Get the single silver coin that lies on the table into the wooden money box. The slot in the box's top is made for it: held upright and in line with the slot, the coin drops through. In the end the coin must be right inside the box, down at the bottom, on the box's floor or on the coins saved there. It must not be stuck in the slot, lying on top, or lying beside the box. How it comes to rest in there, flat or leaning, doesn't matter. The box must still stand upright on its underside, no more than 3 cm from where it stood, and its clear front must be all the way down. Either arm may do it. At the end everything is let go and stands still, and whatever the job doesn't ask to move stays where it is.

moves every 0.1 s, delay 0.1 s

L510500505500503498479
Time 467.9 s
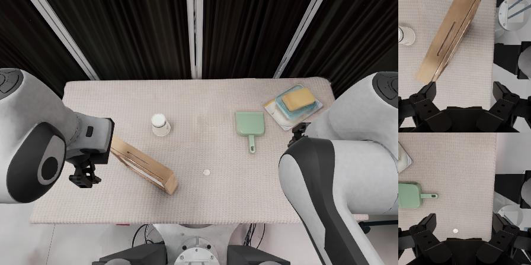C568 R561643288499600499502499400085e562560170 L437646287502600496502496400085e436559172

L520500511500507495479
L533500518500512492482
L542501524500515489491
L541503525499515489500
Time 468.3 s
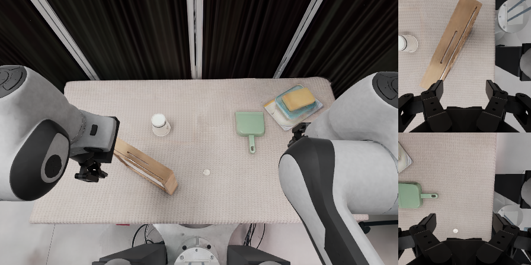C568 R561643288499600499502499400085e562560170 L443645289505600497495497400064e435558173

L542505526498517488500
L542505528497519487500
L535505524497516488500
L536506526496517488500
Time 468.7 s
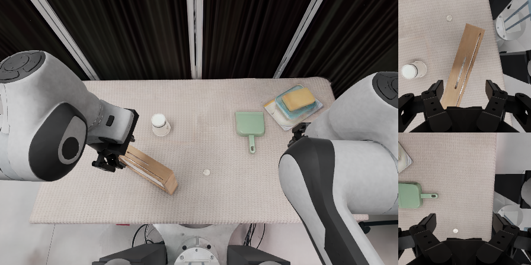C568 R561643288499600499502499400085e562560170 L455645295515599495479498402064e432555182

L538506527495518487500
L531506523496515489500
L533507524495517489500
L536507524493519488500
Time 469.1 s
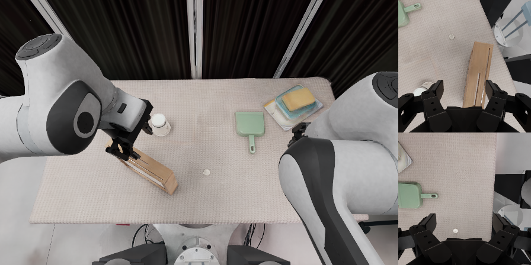C568 R561643288499600499502499400085e562560170 L464646301524596490463499407064e432552193

L529506519494515490500
L532507520492517490500
L535508521491519488500
L528506517492515490500
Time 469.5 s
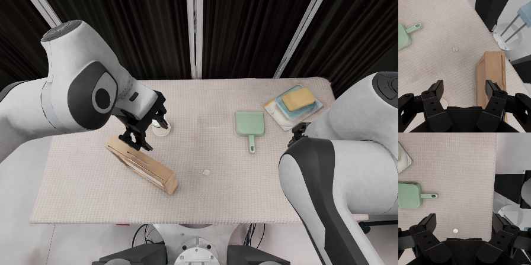C568 R561643288499600499502499400085e562560170 L474648307532593481447501415064e434551207

L531508520491517490500
L534510521490519489500
L527508517491516491500
L531512520490517491500
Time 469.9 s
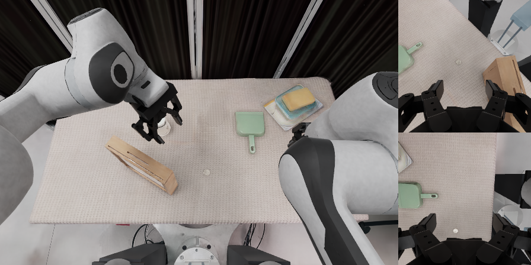C568 R561643288499600499502499400085e562560170 L482649311536589471436501423064e438552218

L534515521488519491500
L528512517490515492500
L531517519489516492500
L533521519488518492500
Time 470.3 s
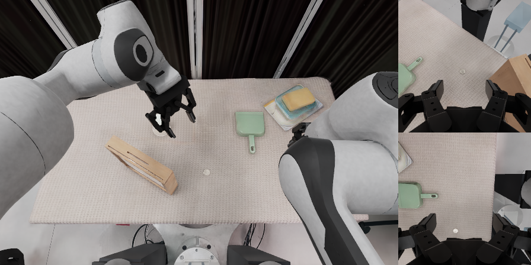C568 R561643288499600499502499400085e562560170 L491653316537583457424500435064e444557234

L528517516490516493500
L528525515489517493500
L528531514487518492500
L523527511489515493500
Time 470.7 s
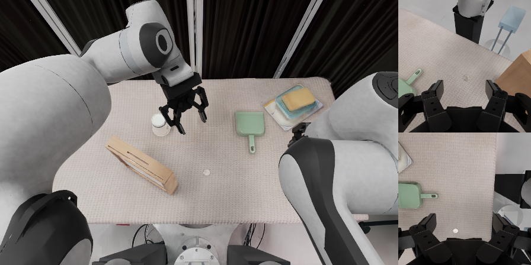C568 R561643288499600499502499400085e562560170 L497658319534577446416499446064e448563246

L517534508488516494500
L511540503487517494500
L506536501488516494500
L503540499488516495500
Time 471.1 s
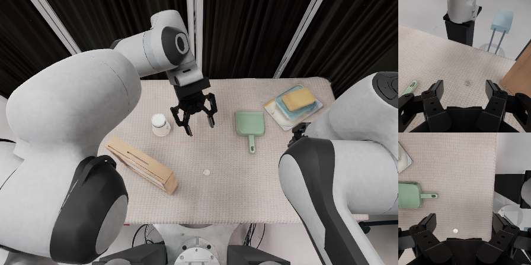C568 R561643288499600499502499400085e562560170 L503668319529569434409499459064e453572258

L500543498487517496500
L498542497488517496500
L498545497488514497500
L499547496488511497500
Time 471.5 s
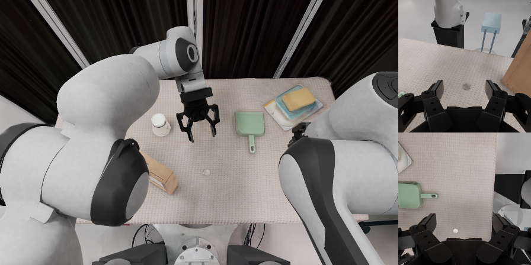C568 R561643288499600499502499400085e562560170 L504680317522561424404500472064e456584268

L498545495489509497500
L497536496491507498500
L497530497493505498500
L497524497496504499500
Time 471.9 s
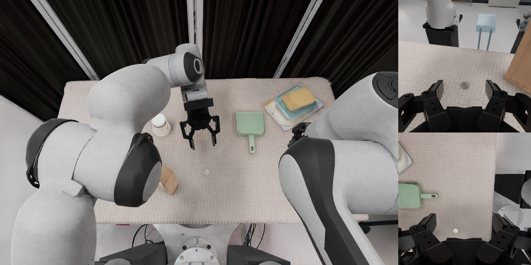C568 R561643288499600499502499400085e562560170 L505693315518553417402499478064e459594275

L497519497497503499500
L497516497498503499500
L497515498499503499500
L498515499500503499500
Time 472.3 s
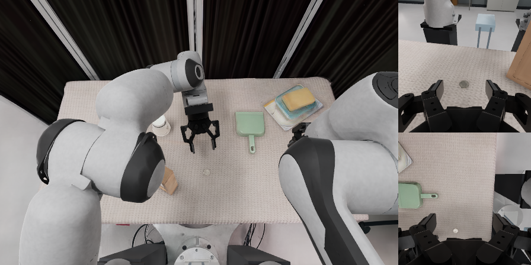C568 R561643288499600499502499400085e562560170 L505698313518550415402499479064e459598277

L498515499
L499516499
L499517499
L498517499
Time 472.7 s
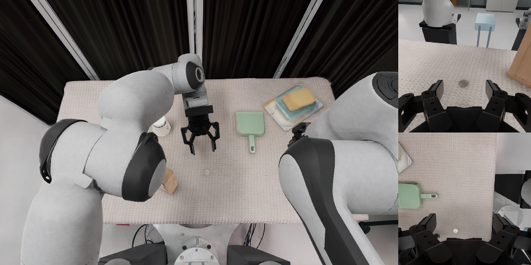C568 R561643288499600499502499400085e562560170 L505700312517550415402499479064e459599277

L498514499
L498511499
L498509500
L498508500
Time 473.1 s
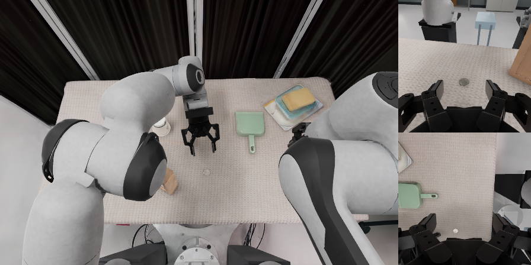C568 R561643288499600499502499400085e562560170 L505702312517550415402499479064e460600277

L497508500
L497508500
L498507500
L499505500
